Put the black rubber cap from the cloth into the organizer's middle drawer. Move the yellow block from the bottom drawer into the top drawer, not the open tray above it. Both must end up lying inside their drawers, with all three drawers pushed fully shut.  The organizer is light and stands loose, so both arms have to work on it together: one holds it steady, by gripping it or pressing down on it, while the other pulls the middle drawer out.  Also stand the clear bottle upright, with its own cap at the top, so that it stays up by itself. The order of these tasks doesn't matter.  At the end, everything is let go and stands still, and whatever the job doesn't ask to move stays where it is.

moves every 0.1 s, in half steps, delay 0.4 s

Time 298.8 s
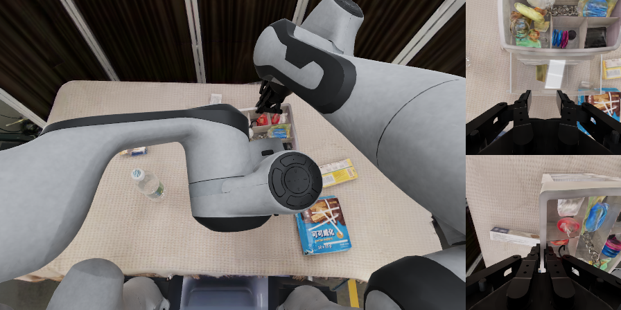C569 R521656347465593496514501401005e554552239 L519655285497598522599499516039e414552237

R508520490498506497495 L504552476
R508520490498506497495 L505566490
R508520490498506497495 L507576500
R508520490498506497495 L507574515
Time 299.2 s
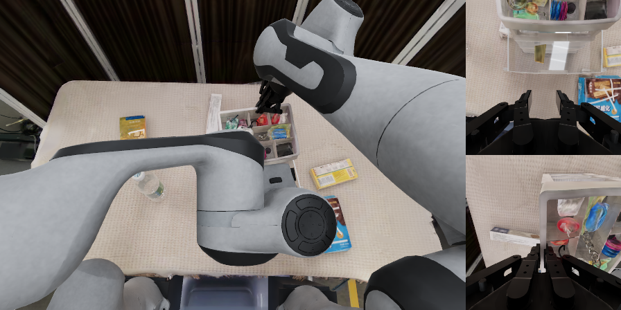C569 R521656347465593496514501401005e554552239 L521657275496597522599500515038e415552237

R508520490498506497495 L506566524505498504500
R508520490498506497495 L503550538510500505500
R508520490498506497495 L501536549515500505500
R508520490498506497495 L497528569520500506500
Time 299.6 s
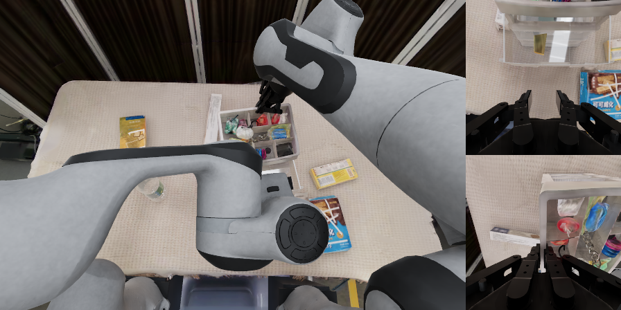C569 R521656347465593496514501401005e554552239 L521663273498598520599499515038e417551237

R508520490498506497495 L493522588525500505500
R508520490498506497495 L490518606530500506500
R508520490498506497495 L489518615533500507500
R508520490498506497495 L493518593526500507500
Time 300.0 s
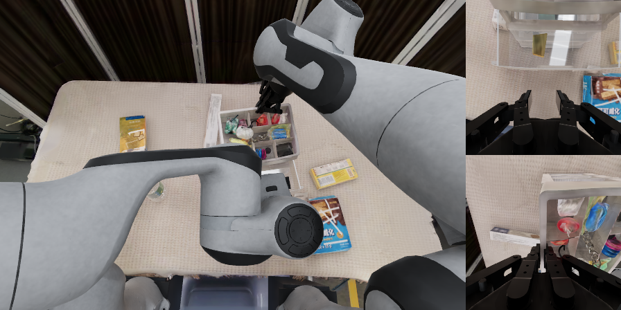C569 R521656347465593496514501401005e554552239 L521668277497597523599499516038e422550236

R508520490498506497495 L495518584524500508500
R508520490498506497495 L495518577523502506500
R508520490498506497495 L496518572520502506500
R508520490498506497495 L496518567518502505500
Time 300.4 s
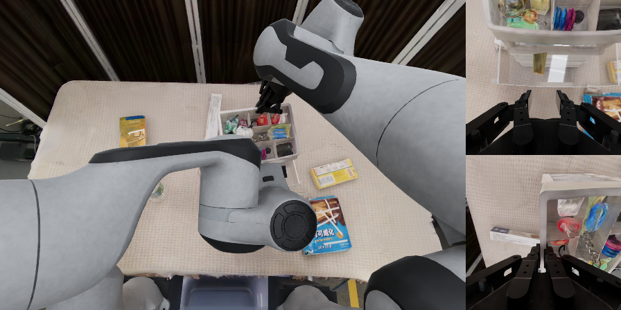C569 R521656347465593496514501401005e554552239 L519668289496594534599499516038e425549234

R508520490498506497495 L496516560516500506500
R508520490498506497495 L497516554515500505500
R508520490498506497495 L498516544512502504500
R508520490498506497495 L500516540510502505500
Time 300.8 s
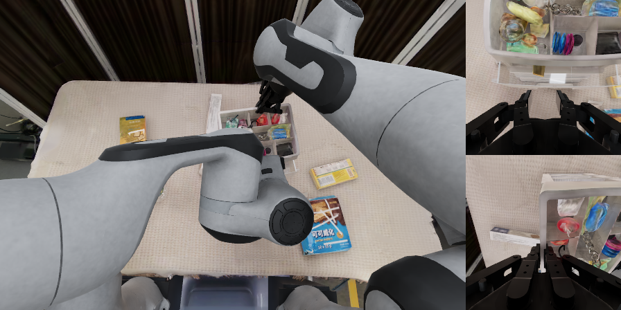C569 R521656347465593496514501401005e554552239 L518668297494591541599499516038e429549233

R508520490498506497495 L498514542509502503500e549498487
R508520490498506497495 L498514542508502505500
R508520490498506497495 L498514542508502505500
R508520490498506497495 L499516539506504506500
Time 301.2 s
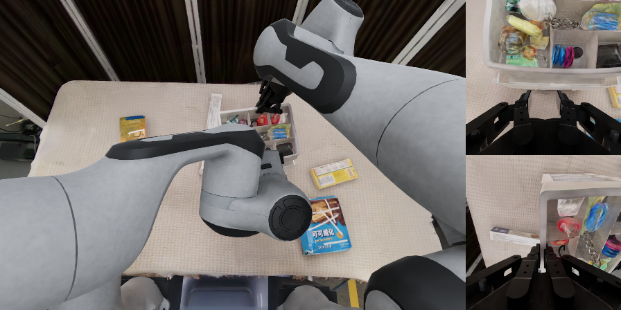C569 R521656347465593496514501401005e554552239 L517669301493589545599499516038e432548232

R508520490498506497495 L501516531506504506500
R508520490498506497495 L502516525504506507500
R508520490498506497495 L503514522504506507500
R508520490498506497495 L501514521503506505500
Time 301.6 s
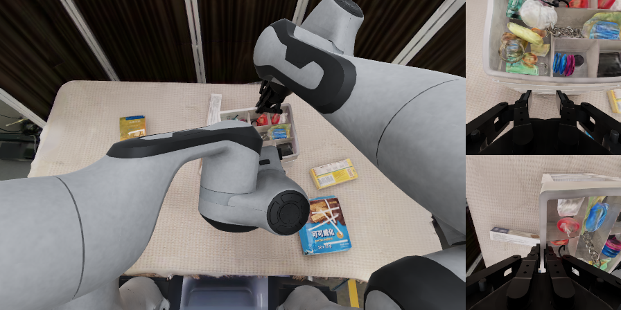C569 R521656347465593496514501401005e554552239 L517669304493589546598498518038e433548232

R508520490498506497495 L501514521503506505500
R508520490498506497495 L501514521503506505500
R508520490498506497495 L500514519503504505500
R508520490498506497495 L502512513503502505500
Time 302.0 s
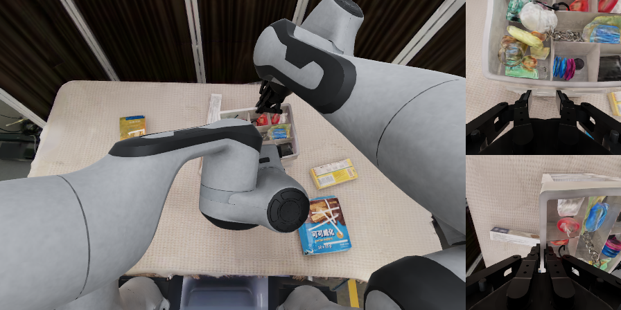C569 R521656347465593496514501401005e554552239 L517669304493588546598498518038e435548231

R508520490498506497495 L501508509
R508520490498506497495 L498504508
R510520489498506497495 L495500508
R510520489498506497495 L494498506
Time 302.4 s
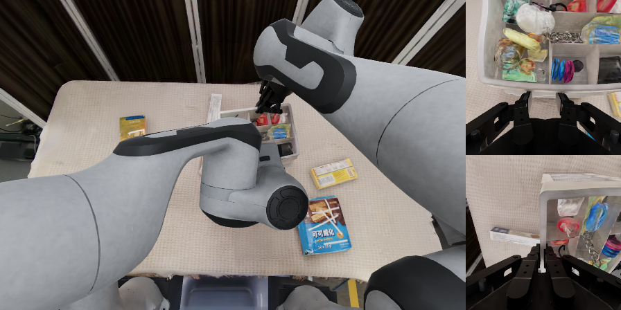C569 R521656347465593496514501401005e554552239 L517670306493588547599499516038e437548231

R510520489498506497495 L494496506
R510520489498506497495 L494496506
R510520489498506497495 L492496510
R510520489498506497495 L493496514
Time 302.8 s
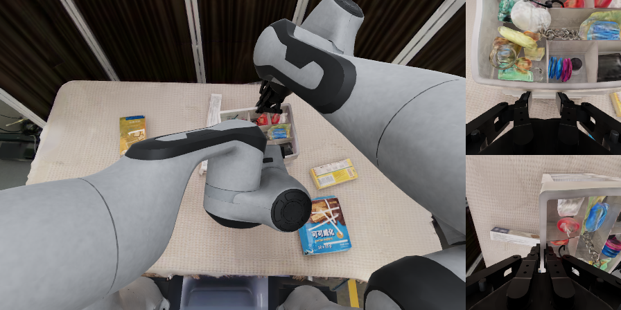C569 R521656347465593496514501401005e554552239 L518671306492588548599501515038e439548231

R510520489498506497495 L493496514
R510520489498506497495 L493496514
R510520489498506497495 L493496514
R510520489498506497495 L493496514
R510520489498506497495 L492496513
R510520489498506497495 L492496513
R510520489498506497495 L490496514
R510520489498506497495 L490496514
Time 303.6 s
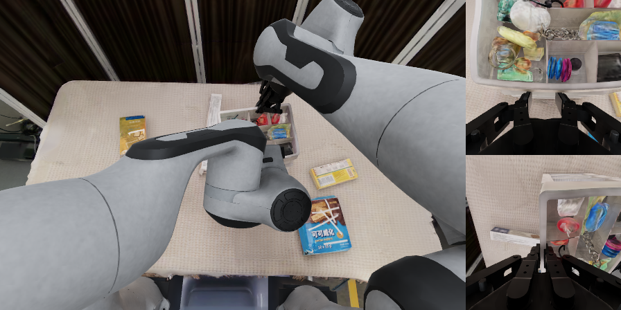C569 R521656347465593496514501401005e554552239 L518671306493588548599500515038e440548231

R506514491498506497495 L493496507
R504510495498506497495 L495494503
R502504496498506497529 L500494486
R502498499498506497529 L506492470502498499500
R502498499498506497529 L516492447
R502496499498504497518 L521490426503498501500
R506484501498504497507 L520490418
R508472502499504496500 L517490415
R513448501499506496500 L508490428
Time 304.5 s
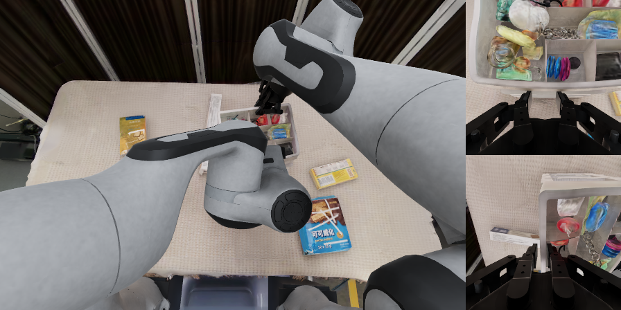C569 R521656347465593496514501401028e554552239 L519671305493587548599500514038e440548230

R516434499499506496500 L497490444
R519432497499504496500 L492490458498496497500
R525432491499504496500 L485490467497494495500
R527436487498504494500 L485490469497494495500
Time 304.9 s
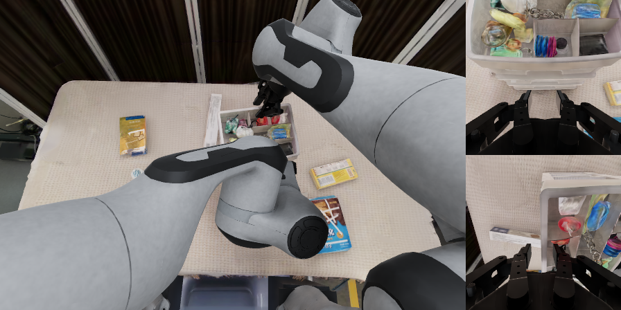C569 R520655348464593496514501401034e554552240 L524671296492586551599502513038e441548229

R528442484498504494500 L485490469497496495500
R528448484499504491500 L485488469497496495500
R527454483499504491500 L486488471497496495500e463498498
R527460483499504491500 L490486473e465498497
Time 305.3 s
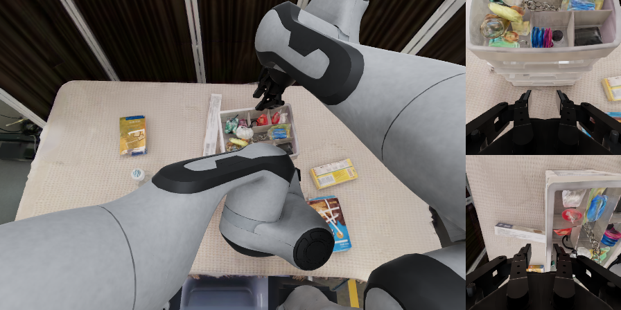C569 R520648350463593495514501401034e555552239 L525671295492586551599502514038e441548229

R529462481499504491500 L494484480
R529462481501504490500 L497484492
R529462481501504490500 L497488499
R529466481500504488500 L499494503
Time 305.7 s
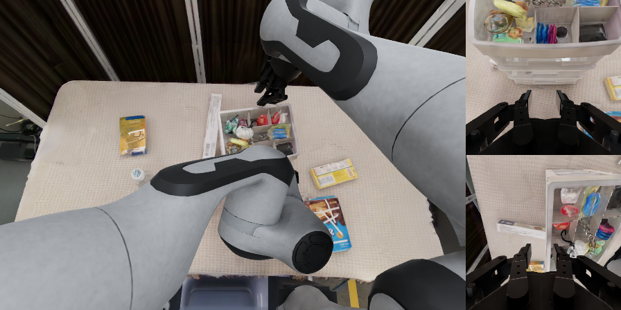C569 R520644350462592495514500401034e555552238 L523671292491586551599502515038e440548229

R527472480500506488500
R529476481498506489500 L503504501
R527480480498504489500 L504506499
R527480480498504489500 L504506499
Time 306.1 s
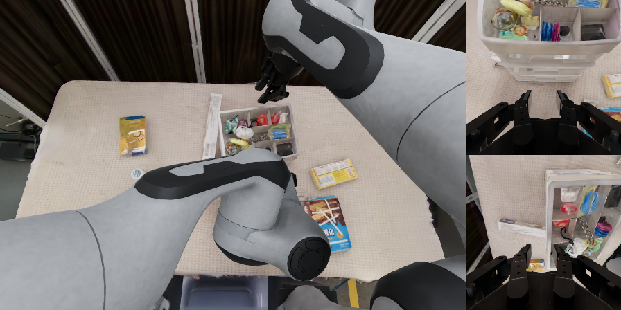C569 R521641350462592495514501401034e555551238 L523669291493587550599499516038e436548228

R527480483501504490500 L504506502
R523482485502504492500 L502506503
R515486486 L502506503
R508496487 L502506503
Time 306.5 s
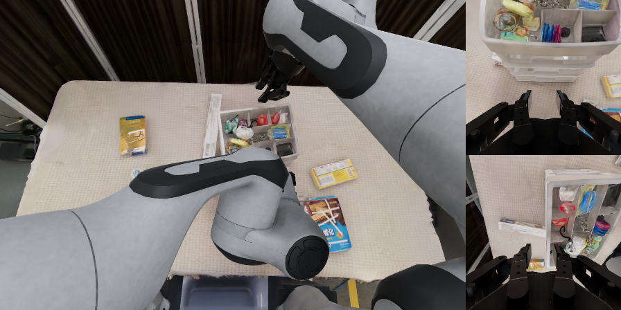C569 R521640350463593495513500401034e555551237 L523669291493587550599499516038e435548228

R502504489 L502506503
R500510493 L505504504
R499510498 L505502504
R498506504 L507498503
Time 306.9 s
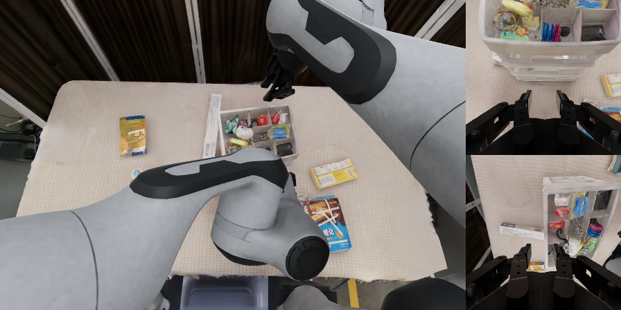C569 R524637348466594496511500401034e556550235 L522669291493587549599499516038e435548228

R498502508 L508496505
R497498509 L507496503
R497498509 L504498502
R497500507
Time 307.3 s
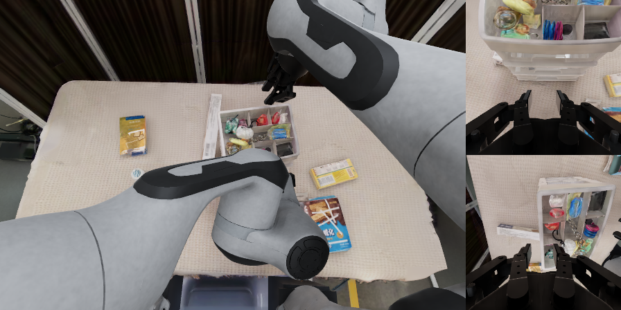C569 R524638347466594495511499401034e556550233 L522670291492587549599500516038e436548228

R496500505
R498500504
hold
hold
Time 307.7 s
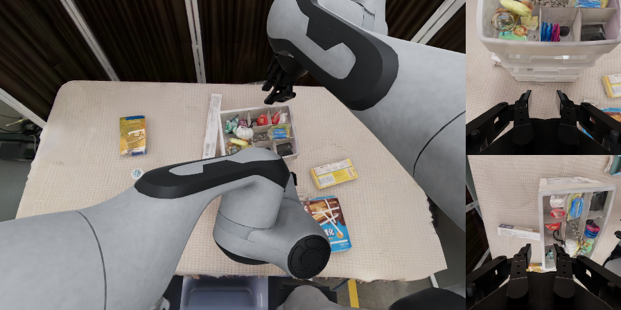C569 R524638347466594496511500401034e556550233 L523669291493587550599500516038e437548228

hold
hold
hold
hold
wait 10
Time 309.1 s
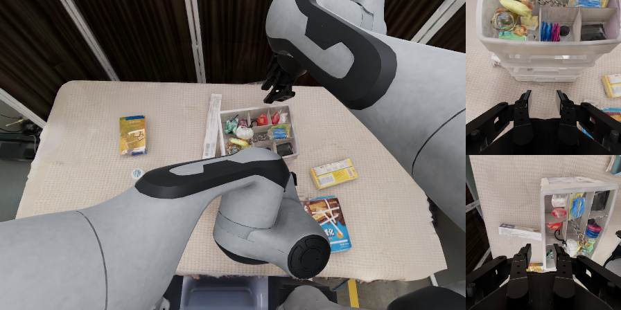C569 R524638348466594496511500401034e556550234 L523669291493587549599500516038e437548228

done
